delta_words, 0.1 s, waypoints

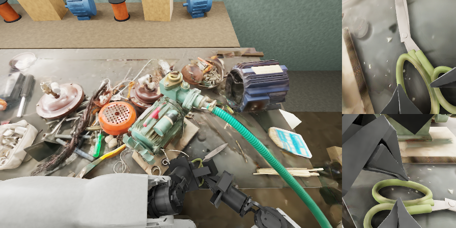R 98 532 62, -71 36 61, 65 -1 76, 0. L 61 532 96, 38 78 50, 39 35 -85, 0. Camera 556, -1 87 50, 100 1 0

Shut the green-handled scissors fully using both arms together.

R tipnear 1 cw 1 tipright 1 L tipnear 1
